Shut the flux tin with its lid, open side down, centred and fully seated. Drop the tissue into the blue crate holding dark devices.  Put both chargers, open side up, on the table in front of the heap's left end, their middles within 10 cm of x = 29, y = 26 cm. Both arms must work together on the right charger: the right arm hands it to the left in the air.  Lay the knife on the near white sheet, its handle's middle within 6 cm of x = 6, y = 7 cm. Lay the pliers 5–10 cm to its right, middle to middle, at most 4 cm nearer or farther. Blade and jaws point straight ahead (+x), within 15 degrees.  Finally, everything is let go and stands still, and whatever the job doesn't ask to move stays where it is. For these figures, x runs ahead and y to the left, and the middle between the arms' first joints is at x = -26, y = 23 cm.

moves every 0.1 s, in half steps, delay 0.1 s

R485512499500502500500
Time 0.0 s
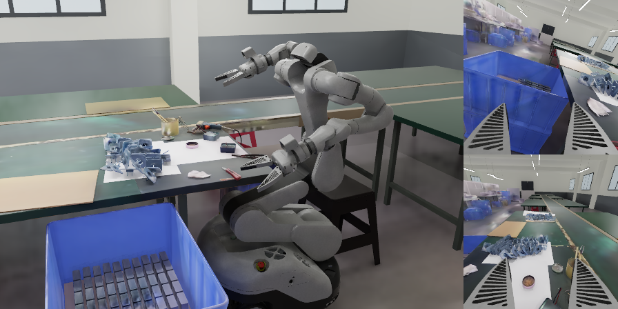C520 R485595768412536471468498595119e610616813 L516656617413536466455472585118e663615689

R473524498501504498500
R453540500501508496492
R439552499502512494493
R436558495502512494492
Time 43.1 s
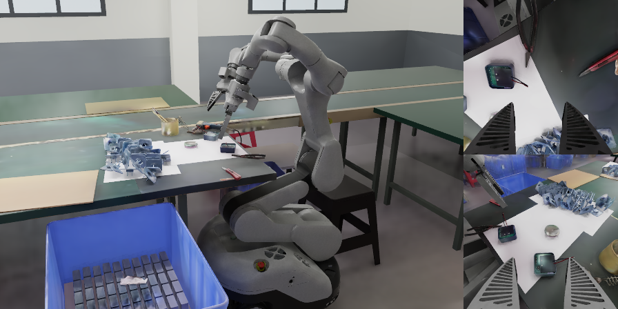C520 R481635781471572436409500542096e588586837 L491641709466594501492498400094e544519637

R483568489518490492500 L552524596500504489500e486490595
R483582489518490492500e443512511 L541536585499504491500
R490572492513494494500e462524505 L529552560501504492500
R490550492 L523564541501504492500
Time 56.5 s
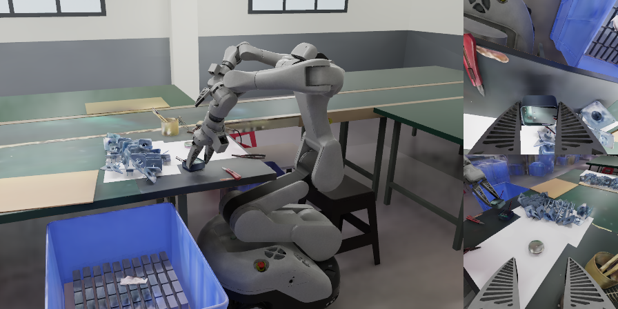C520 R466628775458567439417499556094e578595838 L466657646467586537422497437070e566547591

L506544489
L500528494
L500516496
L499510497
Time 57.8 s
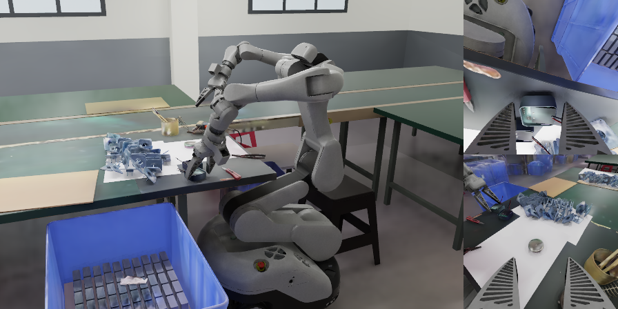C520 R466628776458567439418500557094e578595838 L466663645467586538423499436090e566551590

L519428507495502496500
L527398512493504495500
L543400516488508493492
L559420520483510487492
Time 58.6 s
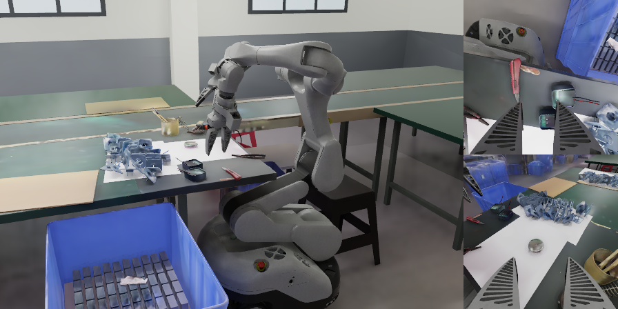C520 R466628776458567439418500557094e578595838 L486642651484596522416498445060e567534598

L566552518485508488494
L550568514491504495500e477496515
L539572510495502496500e481498512
L523558513
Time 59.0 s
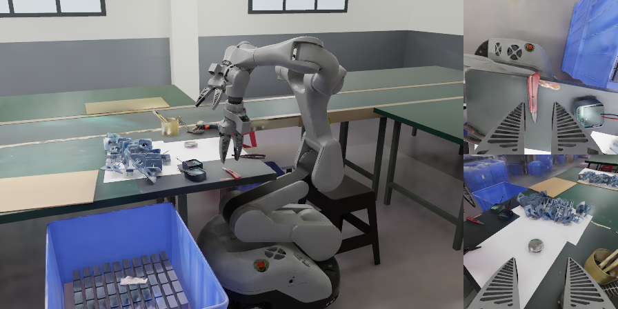C520 R466628776458567439418500557094e578595838 L499655654491599512414499450053e562532602

L513538511
L512526509
L507510505e497490509
L508504503e498486510
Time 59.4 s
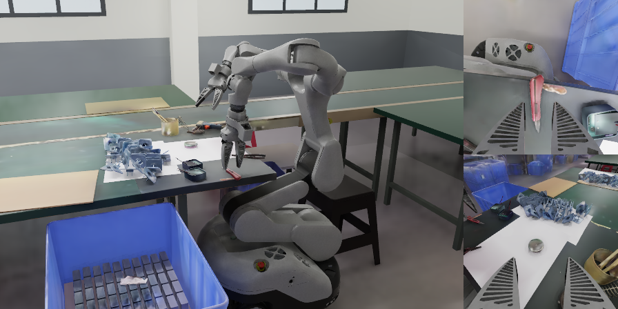C520 R466628776458567439418500557094e578595838 L500660655491599511413498450053e560532602

L500494504
L502498505
L507500505
L507500505
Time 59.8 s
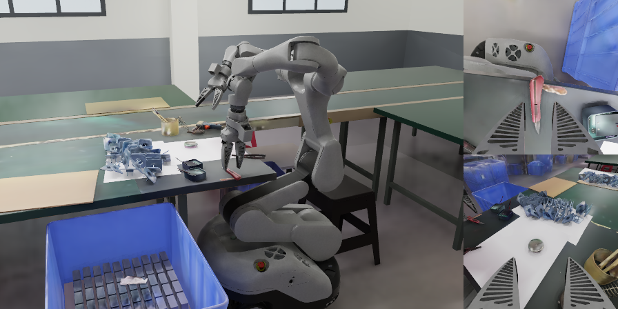C520 R466628776458567439418500557094e578595838 L500660655491599511413498450053e560531603

L505500504
hold
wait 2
L502504501
L502510501501498498500
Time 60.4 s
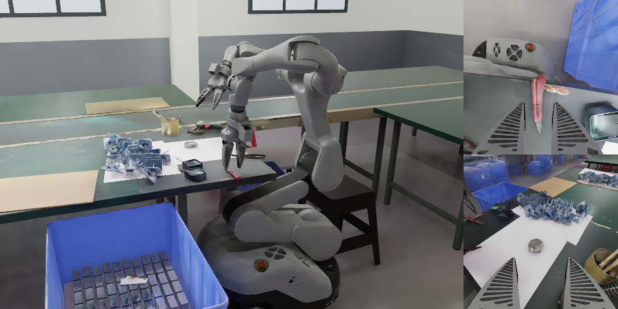C520 R466628776458567439418500557094e578595838 L501660655492599512413498450053e559531603

L501514503
L499514502500496500500e491492512
L498514499500494500500e493490514
L490506498
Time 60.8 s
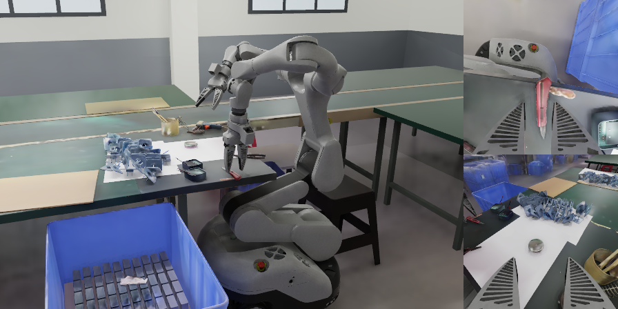C520 R466628776458567439418500557094e578595838 L503663656493599512414501449053e558531604

L492508499500496500500
L496506499
L496510499
L496512499
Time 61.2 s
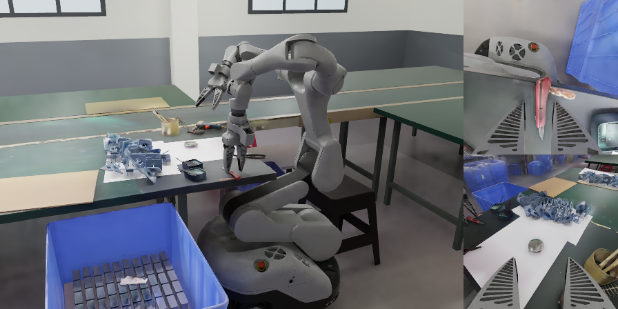C520 R466628776458567439418500557094e578595838 L502664656493599512415501447053e557531605

L496510499
L497506497e497492508
L495504496e499490508
L492498499
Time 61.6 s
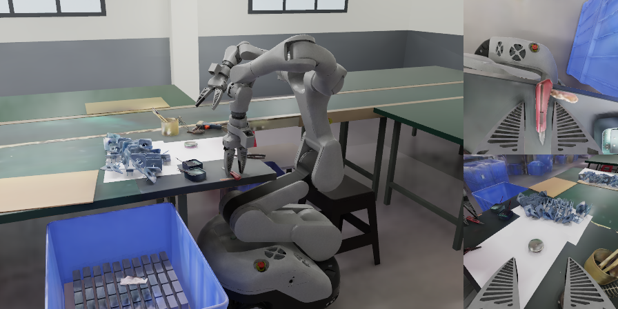C520 R466628776458567439418500557094e578595838 L502667656494599512415501447053e556531606

L494500500
L496502499
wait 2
L496502499
L496502499
L498504499
hold
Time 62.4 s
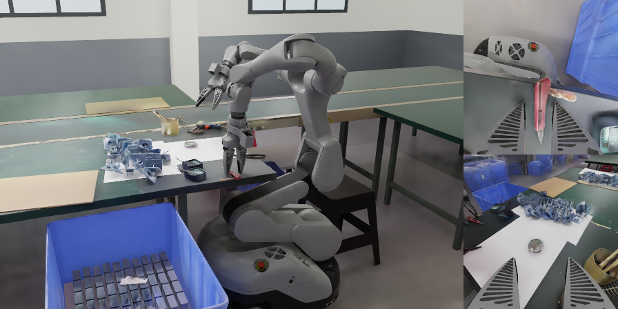C520 R466628776458567439418500557094e578595838 L502667656493599512415501447053e556530606

hold
L500500500
hold
L500498500
L501496498
hold
L502498501500500500460
L502500501500500500460
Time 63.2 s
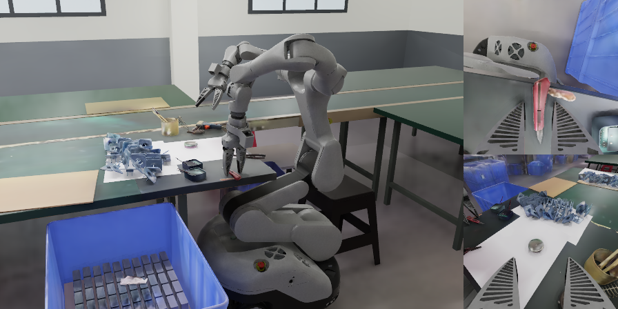C520 R466628776458567439418500557094e578595838 L501667656493599512415500447033e556530606

L503500499500500500476
L503500499500500500484
L502500501500500500484
L500500500500500500484
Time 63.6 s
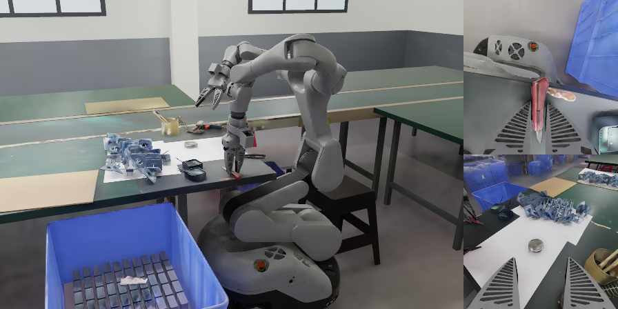C520 R466628776458567439418500557094e578595838 L502666656493599512416500446026e557530606

L500464500
L500430500
L496448499
L497480497
L498496499
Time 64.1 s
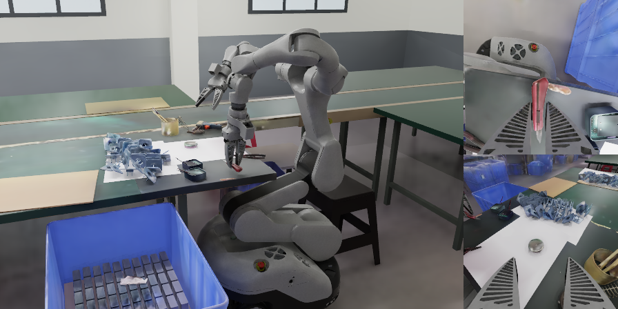C520 R466628776458567439418500557094e578595838 L502658656493599512415500447026e560526607

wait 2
L498488510500484500490
L495480519500470500490
L484484532497466501490
L480492548497466501490
